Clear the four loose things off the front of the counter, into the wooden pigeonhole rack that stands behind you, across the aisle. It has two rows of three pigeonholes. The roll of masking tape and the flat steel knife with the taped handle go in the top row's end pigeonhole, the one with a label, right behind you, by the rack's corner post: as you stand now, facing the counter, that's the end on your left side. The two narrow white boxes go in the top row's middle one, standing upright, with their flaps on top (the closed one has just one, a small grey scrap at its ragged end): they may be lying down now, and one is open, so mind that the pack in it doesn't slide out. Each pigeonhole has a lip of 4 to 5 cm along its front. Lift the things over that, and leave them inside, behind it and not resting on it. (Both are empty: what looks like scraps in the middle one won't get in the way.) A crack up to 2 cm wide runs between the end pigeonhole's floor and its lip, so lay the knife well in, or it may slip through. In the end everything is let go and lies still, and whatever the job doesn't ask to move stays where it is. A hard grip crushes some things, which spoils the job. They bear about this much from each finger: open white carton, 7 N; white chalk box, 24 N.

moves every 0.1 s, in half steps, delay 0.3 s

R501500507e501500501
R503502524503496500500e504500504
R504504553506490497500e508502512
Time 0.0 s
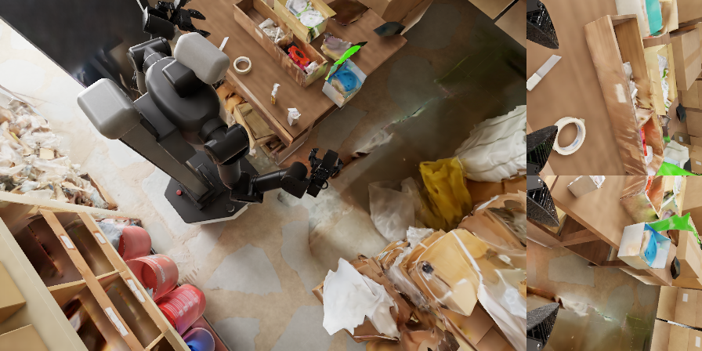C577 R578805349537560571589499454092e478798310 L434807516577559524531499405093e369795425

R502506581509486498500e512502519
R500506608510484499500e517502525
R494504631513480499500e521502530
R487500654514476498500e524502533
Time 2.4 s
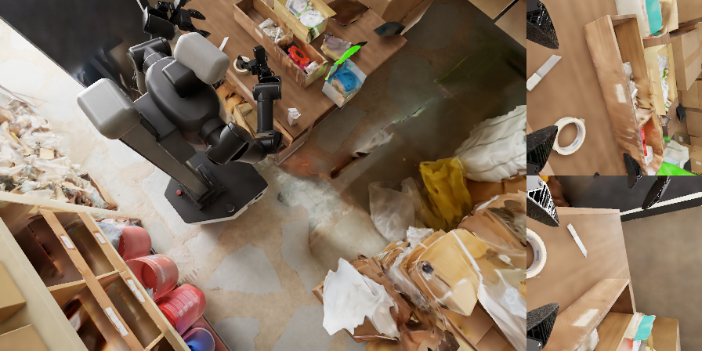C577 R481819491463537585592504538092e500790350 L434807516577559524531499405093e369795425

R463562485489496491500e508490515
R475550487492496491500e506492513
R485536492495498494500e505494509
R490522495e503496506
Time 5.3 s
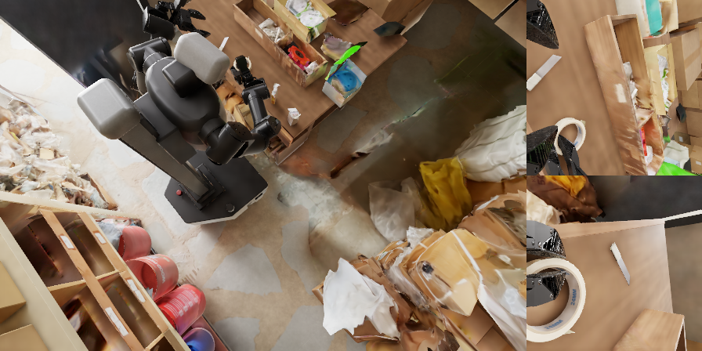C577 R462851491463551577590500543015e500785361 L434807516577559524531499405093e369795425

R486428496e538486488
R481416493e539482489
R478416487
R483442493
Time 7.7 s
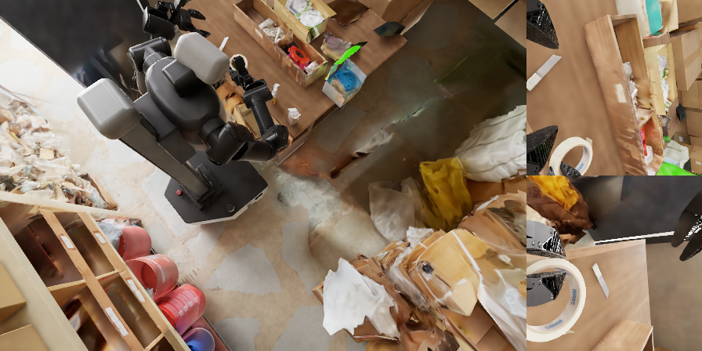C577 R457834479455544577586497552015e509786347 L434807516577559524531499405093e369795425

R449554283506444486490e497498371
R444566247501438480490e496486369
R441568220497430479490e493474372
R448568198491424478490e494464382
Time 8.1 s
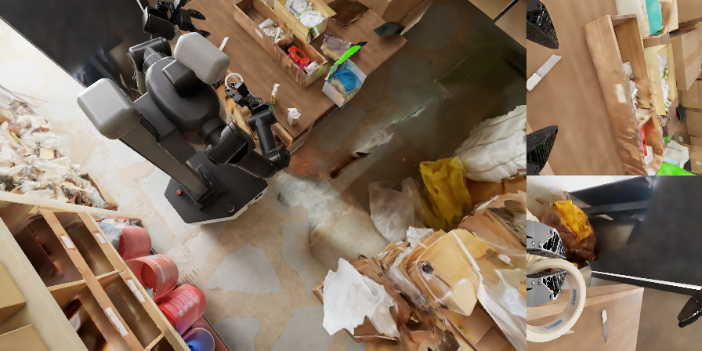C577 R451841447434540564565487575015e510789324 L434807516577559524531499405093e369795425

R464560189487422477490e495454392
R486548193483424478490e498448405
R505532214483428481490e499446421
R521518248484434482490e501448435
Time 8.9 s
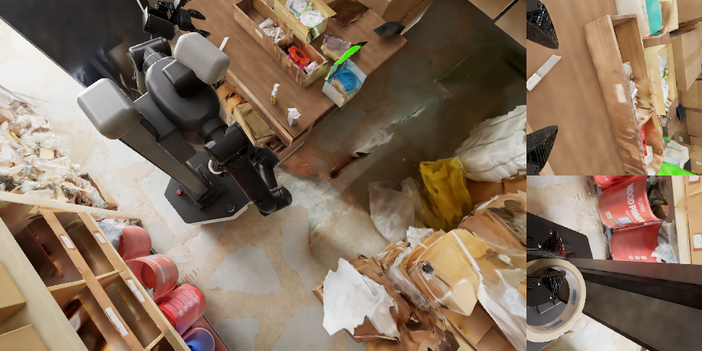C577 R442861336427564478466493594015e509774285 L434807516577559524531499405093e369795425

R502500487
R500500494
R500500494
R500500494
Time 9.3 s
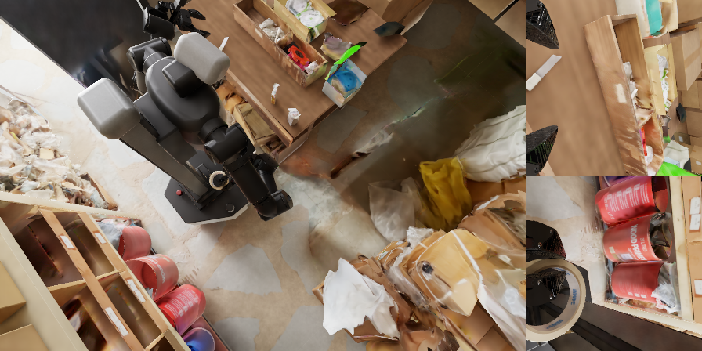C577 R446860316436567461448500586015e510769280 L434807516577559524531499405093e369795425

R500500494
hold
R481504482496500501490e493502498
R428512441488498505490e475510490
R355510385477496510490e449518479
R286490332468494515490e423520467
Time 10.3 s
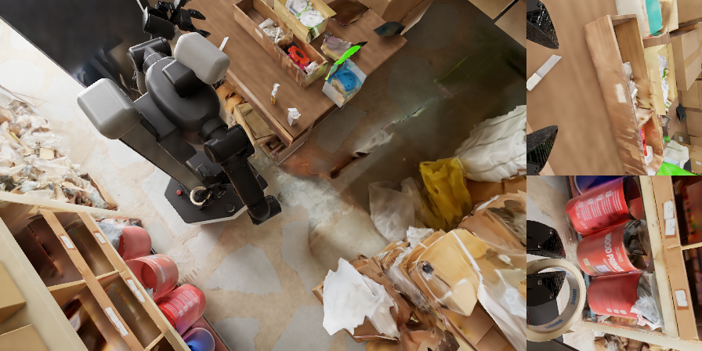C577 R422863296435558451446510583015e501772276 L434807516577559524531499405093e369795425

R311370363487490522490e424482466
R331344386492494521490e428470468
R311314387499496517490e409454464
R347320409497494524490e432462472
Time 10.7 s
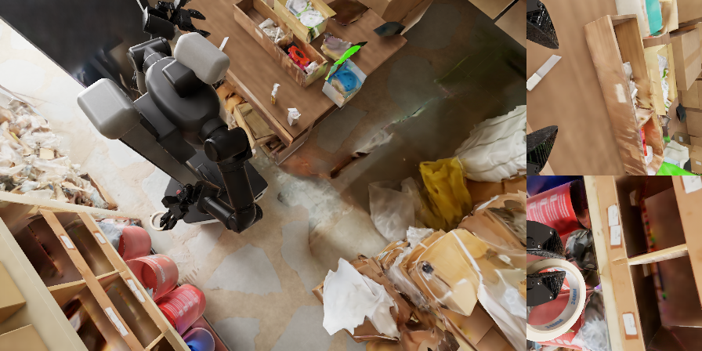C577 R374844260434542438437516576015e481770268 L434807516577559524531499405093e369795425

R380330441500500518490e442458477
R382330458506504513490e438450478
R376282458503504527490e438444478
R432366481502504514490e464464487
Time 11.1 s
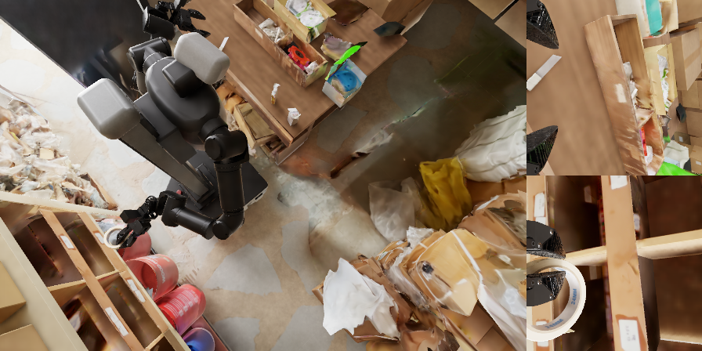C577 R344814242432535436434509575015e467763262 L434807516577559524531499405093e369795425

R476452492e488486495
R495488497
hold
hold
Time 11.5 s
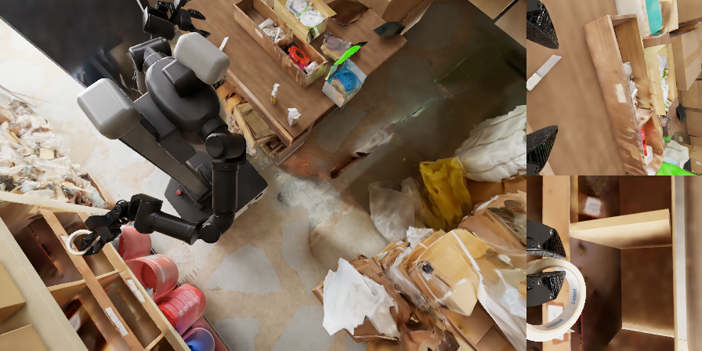C577 R326784237427530439436501577015e458756259 L434807516577559524531499405093e369795425

hold
R495500494e496500501
R478498482499500501490e484502503
R459494467e467502508
R443492451497500503490e453500513
R432492442e442498517
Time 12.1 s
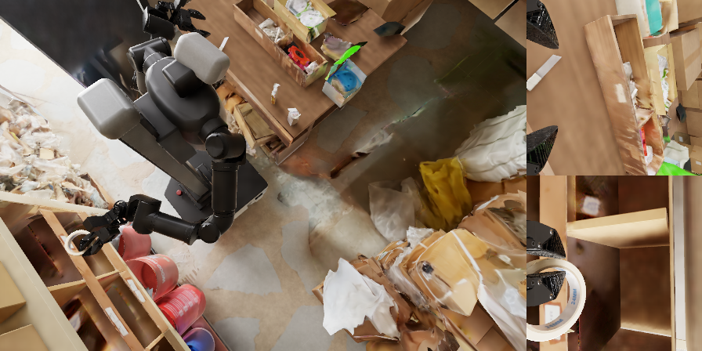C577 R324784236427530439436501577015e456755260 L434807516577559524531499405093e369795425

R431496438e434496522
R431496438e432494526
R437500441e432490529
R445506450500498500490e436488530
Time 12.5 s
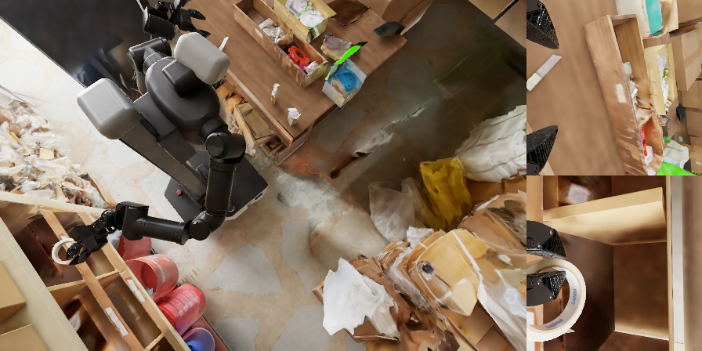C577 R314784229426529439437501578015e448756262 L434807516577559524531499405093e369795425

R454508461501500499490e443488529
R465508470503500497490e453490526
R476506476e465490521
R487502485e479494513
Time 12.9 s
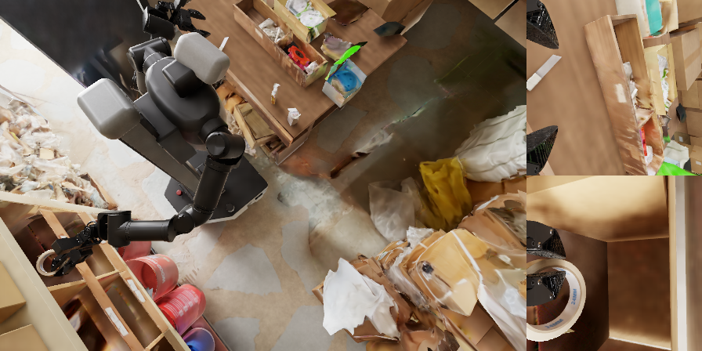C577 R299785217426529440437500578015e433754268 L434807516577559524531499405093e369795425

R496500493e493498504
hold
hold
hold
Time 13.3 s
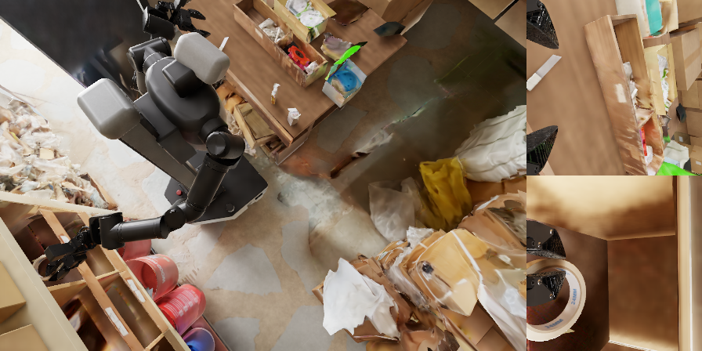C577 R295787213426531440437500578015e426752272 L434807516577559524531499405093e369795425

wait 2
R497506497501500499490e494496503
R492524494505500493490e478492514
R488544489508500488490e462490529
R491558490511500485490e452486540
R499564493514498485490e452484543
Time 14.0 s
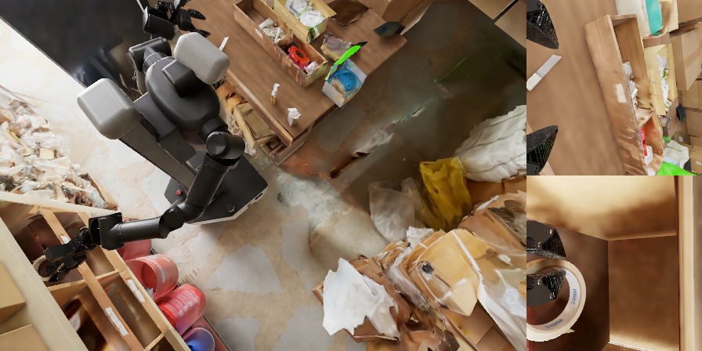C577 R295787213426531440437500578015e426752272 L434807516577559524531499405093e369795425

R504558499512498487490e460484539
R505538503508498491490e474490525
R504514499e490496509
R504510499
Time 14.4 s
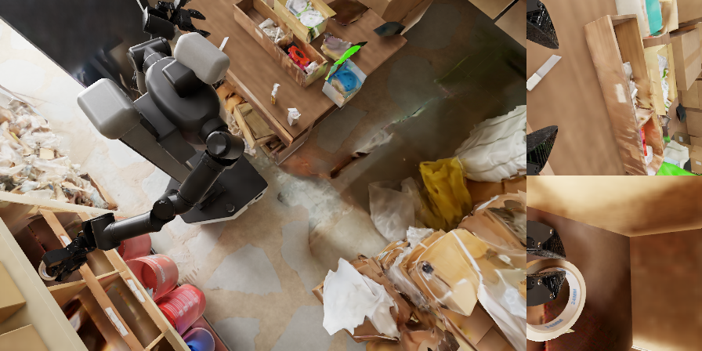C577 R293800212430544444438500578015e416749280 L434807516577559524531499405093e369795425

R506510500
R506510500
R506510500
R504510502
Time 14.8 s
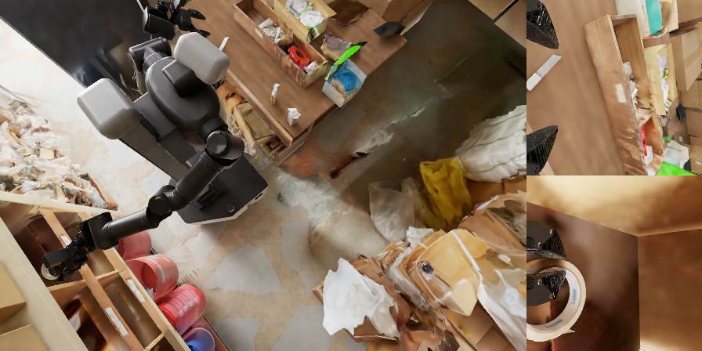C577 R293802212431546445437500578015e413748283 L434807516577559524531499405093e369795425

R504508502
R503508500
R503508500
R503508500501500499522
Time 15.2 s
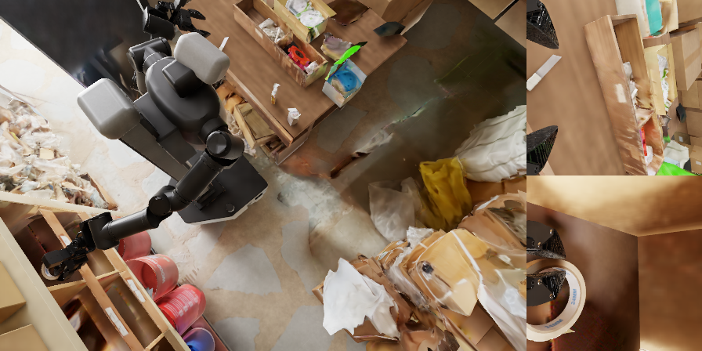C577 R293802212431547444437500578015e413748283 L434807516577559524531499405093e369795425

R503506500501500499522
R503504500500500500519
R500500503500500500508
R497498503
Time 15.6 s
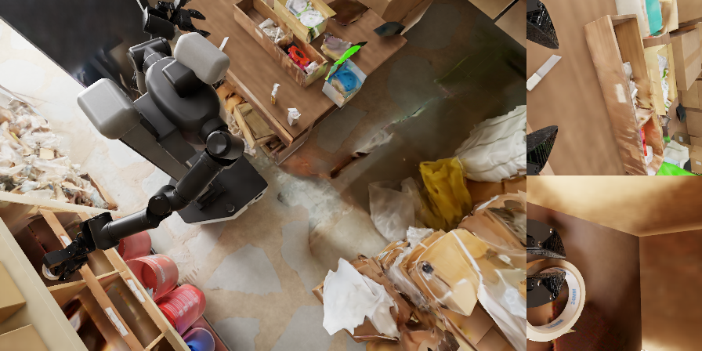C577 R293803212431547445437500578017e413748283 L434807516577559524531499405093e369795425

R497498503
hold
hold
R511482509
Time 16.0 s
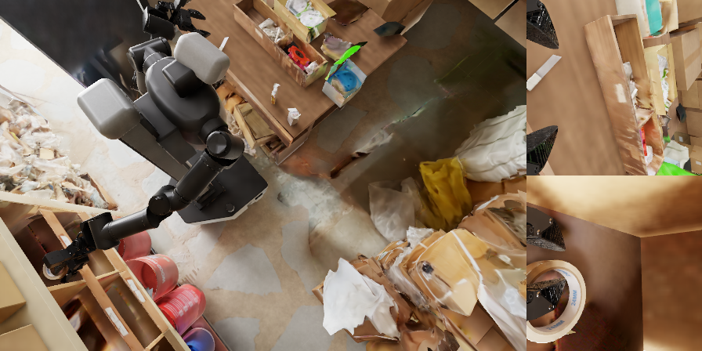C577 R294804212432548445437500578036e414748283 L434807516577559524531499405093e369795425

R522466518
R530454527500502503540
R532450539500504503540
R539448540500502503540
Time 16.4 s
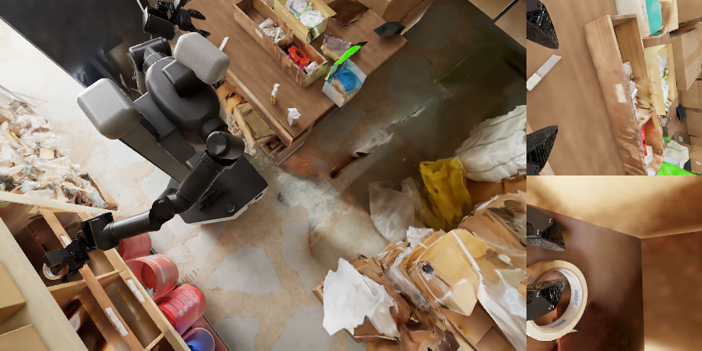C577 R296802213433548444436501577036e418749279 L434807516577559524531499405093e369795425

R543448542500502503528
R546446545500502503516
R550446544501500501508
R550444547
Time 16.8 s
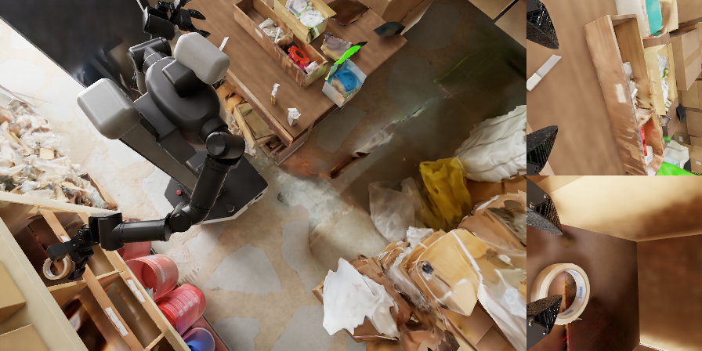C577 R304793220432548444437501578080e432753268 L434807516577559524531499405093e369795425

R550442544
R527464527
R504486507
R500498500
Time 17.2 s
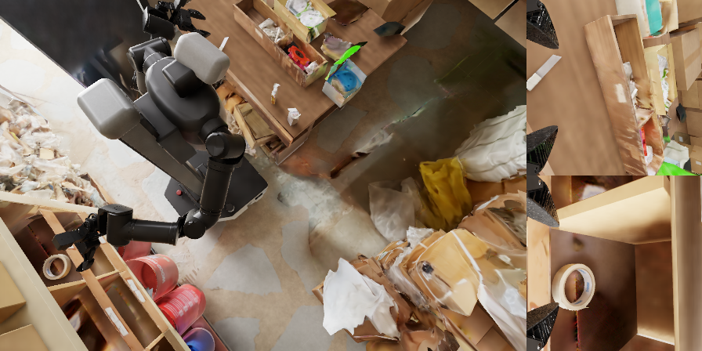C577 R315783229432549445437501578092e442754263 L434807516577559524531499405093e369795425

R500496497
R500494497
R499494499
R499494499
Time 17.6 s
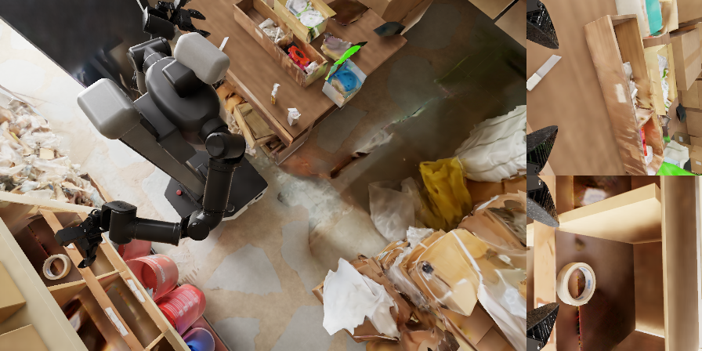C577 R317781232432548445437500578092e446754262 L434807516577559524531499405093e369795425

R499496499
hold
R499506501497502500500e504502499
R500530506493508498500e508506500
R502570517488516492500e516510499
R510612526483524483500e521514500
R520646541479534479500e527518500
R538676557477542475500e535522501
R565710579478550466500e541524501
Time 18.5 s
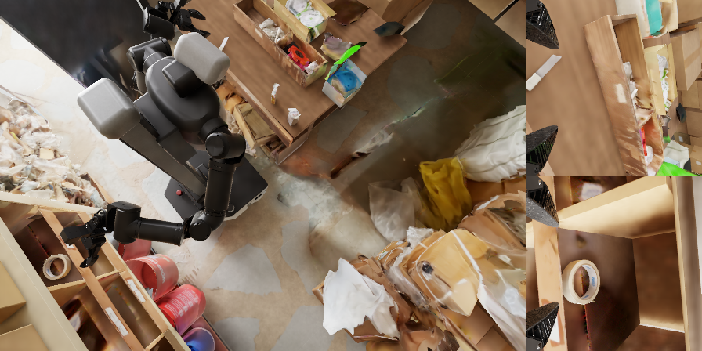C577 R317785232429546446442505581092e447754262 L434807516577559524531499405093e369795425

R595732600481558461500e544524501
R635746618486564454500e549522501
R681752634492568449500e554520503
R621650582499540469500e534512502
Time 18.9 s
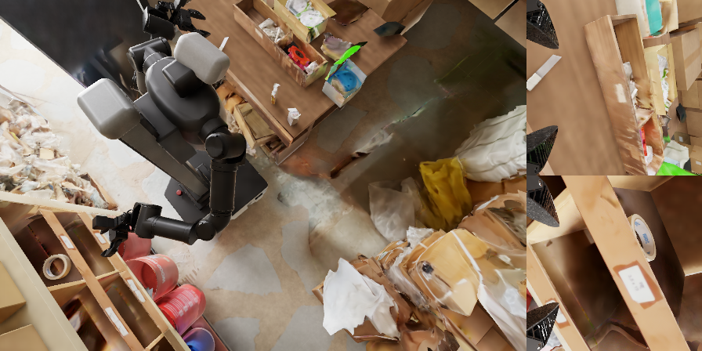C577 R325823246422552464477530593092e455759262 L434807516577559524531499405093e369795425

R648644585502540466500e534510502
R708666620504560456500e544508501
R675634582503538465500e534508502
R680606578506536465500e532506503
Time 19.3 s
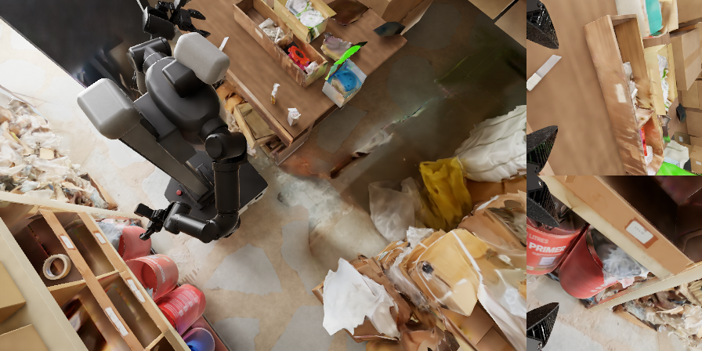C577 R352863268430571491524535591092e464762262 L434807516577559524531499405093e369795425

R729608601511552458500e538504504
R684584569508532466500e530504503
R667558558509528471500e527502503
R682548566510536469500e527502503
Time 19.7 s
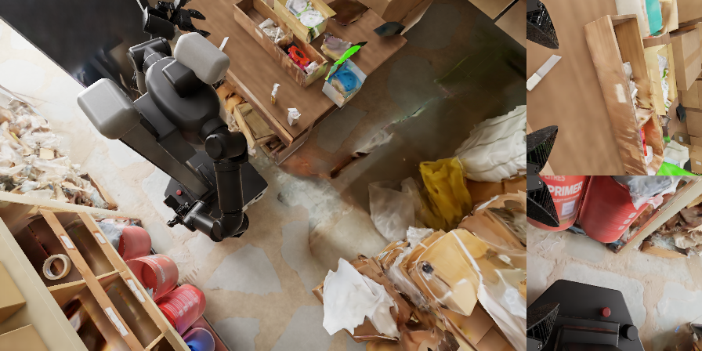C577 R382885285448585511556524579092e469763262 L434807516577559524531499405093e369795425

R698546559510530467500e530502503
R620522538507518481500e517500501
R545508514502508493500e506500500
R514502506
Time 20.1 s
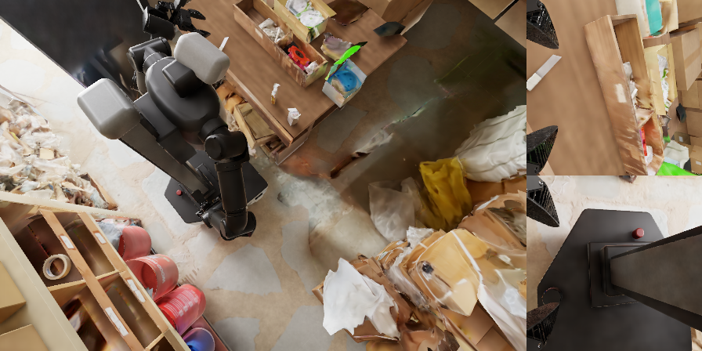C577 R428902301479593529581499559092e476764263 L434807516577559524531499405093e369795425

R505500503
R505500503
R506502500
R506502500
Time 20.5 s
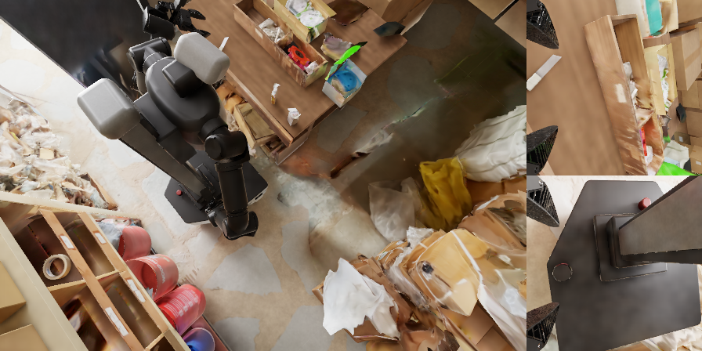C577 R437904304486594532584494555092e478764263 L434807516577559524531499405093e369795425

R506502500
R504500499
hold
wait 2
R512500543509508498500e493508504
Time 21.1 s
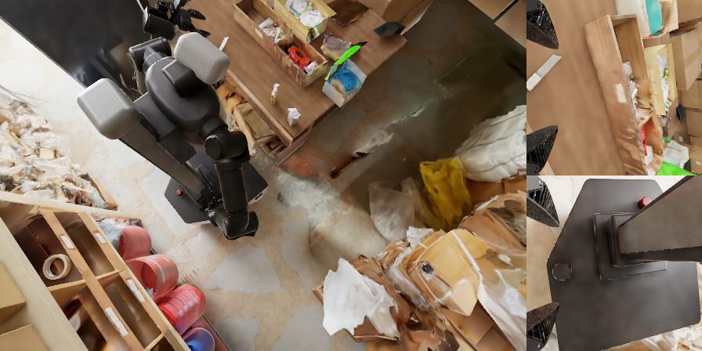C577 R438904305486594532584494554092e478764263 L434807516577559524531499405093e369795425

R549490654527532492500e478528514
R611460787553564485500e460552533
R586464713542544490500e472538525
R631428731549556489500e468546536
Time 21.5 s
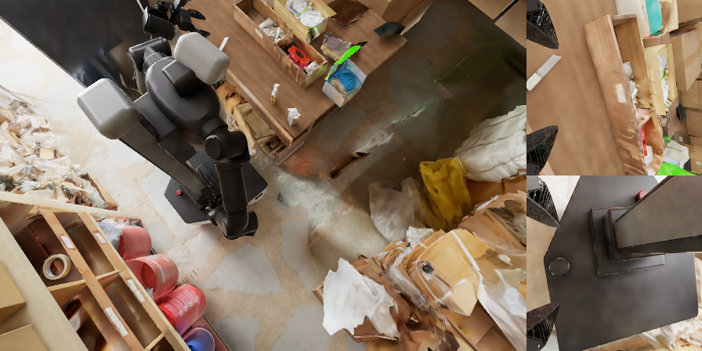C577 R439904307488593534585492553092e478764263 L434807516577559524531499405093e369795425

R720360794572592484500e453566561
R669380722556564488500e468550548
R682362656551564492500e472546552
R740308645567594494500e459556574
